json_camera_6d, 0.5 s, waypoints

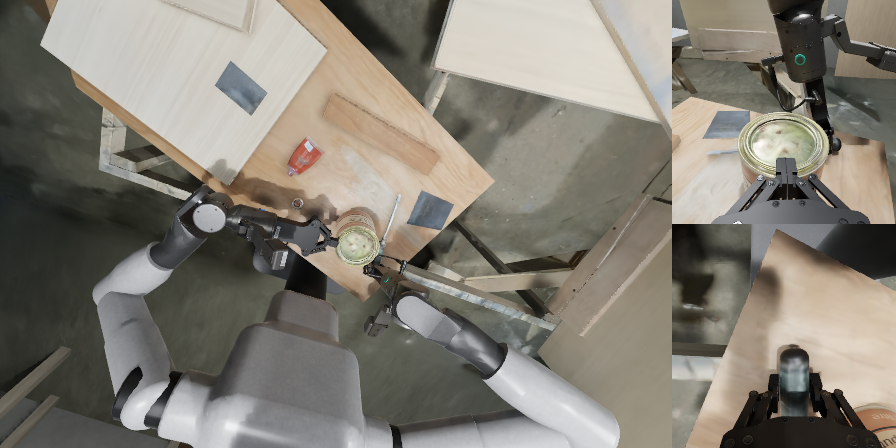R 106 116 809, -15 -13 98, -96 -22 -17, 28. L -1 42 660, 93 25 26, -34 88 35, 0. Camera 734, -1 36 -93
{"right": {"position": [0.106, 0.116, 0.809], "rotation": [-0.236, 0.967, 0.094, -0.961, -0.217, -0.171], "gripper": 0.028}, "left": {"position": [-0.001, 0.042, 0.660], "rotation": [0.139, 0.409, -0.902, -0.336, 0.876, 0.346], "gripper": 0.000}}

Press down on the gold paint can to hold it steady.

{"right": {"position": [0.133, 0.102, 0.730], "rotation": [-0.552, 0.833, 0.019, -0.793, -0.518, -0.320], "gripper": 0.000}, "left": {"position": [-0.002, 0.040, 0.663], "rotation": [0.138, 0.411, -0.901, -0.335, 0.876, 0.348], "gripper": 0.000}}
